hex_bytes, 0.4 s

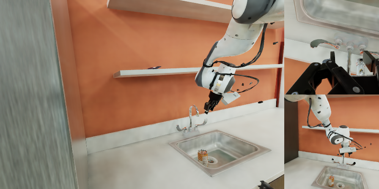R 438 264 909, -7 87 49, -84 21 -50, 55. Camera 591, -1 13 99, 100 6 0

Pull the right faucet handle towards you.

88863488980884845B5D5
